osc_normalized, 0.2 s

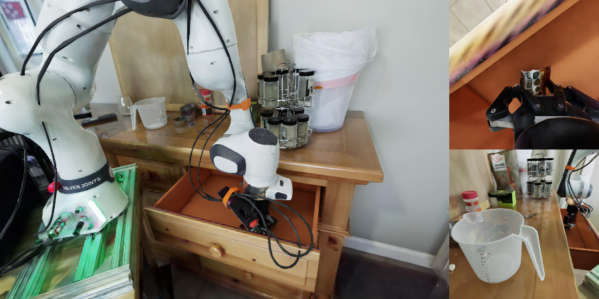R 429 -122 -203, -1 15 -99, -24 96 15, 62. Camera 217 -590 350, 25 85 -46, 94 -32 -10

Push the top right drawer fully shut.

[-0.002, 0.000, -0.006, 0.000, 0.000, 0.000, -0.43]
